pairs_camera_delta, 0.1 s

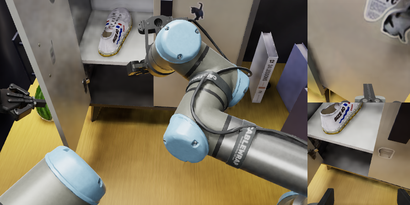R -1 -93 855, -14 3 99, 97 -17 15, 87. L -328 2 911, 79 6 61, 40 69 -60, 0. Camera 1039, 0 -65 -76

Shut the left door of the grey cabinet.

R: position x=+55 y=+31 z=-16 rotation rx=+0.0 ry=-3.0 rz=-3.4 grip=+1 | L: position x=+0 y=+0 z=+0 rotation rx=-0.1 ry=+0.0 rz=+0.0
